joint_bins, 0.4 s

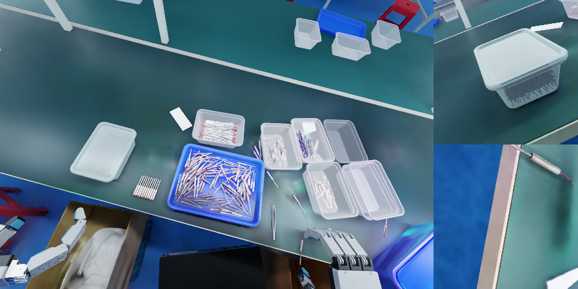R joints 74 -79 16 91 -108 -85 -77, 221 -273 33, 16 3 -99, -75 65 -10, 75, tips -100 -53 143, -122 -144 145, -94 -160 142, -67 -177 139. L joints -94 -52 -122 92 -102 -129 -27, 391 472 107, 94 -1 -35, -1 -100 1, 106, tips -104 46 145, -136 172 142, -106 187 141, -75 199 139. Camera 348 62 631, 41 -12 -90, -9 -99 10

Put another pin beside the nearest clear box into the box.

128 127 128 125 128 127 130 141 128 128 128 128 128 128 128 128 128 128 128 128 128 128 128 128 128 128 128 191 128 128 128 128 128 128 128 128 128 128 128 128
